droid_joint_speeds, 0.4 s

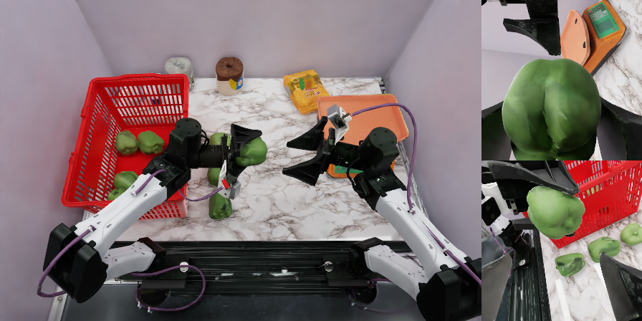R joints 16 56 39 21 -60 23, 219 -81 315, 24 97 4, 92 -21 -33, 103. L joints -34 66 49 3 50 83, 244 8 304, 7 -98 -16, -31 13 -94, 77. Camera -159 45 959, 49 0 -87, 0 -100 0

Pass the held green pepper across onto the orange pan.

[0.01, 0.00, 0.00, -0.01, 0.01, 0.00, 0.00, 0.00, 0.00, 0.00, 0.02, 0.02, 0.00, 0.65]
